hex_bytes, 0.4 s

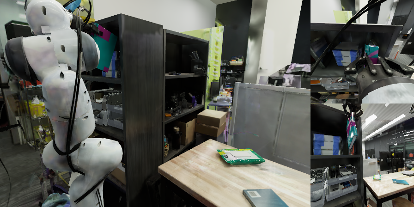R -323 -174 1025, 64 24 73, 76 -1 -65, 25. Camera 580, 0 23 97, 100 0 0

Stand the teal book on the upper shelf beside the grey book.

85A807B587F38C87FEFF6
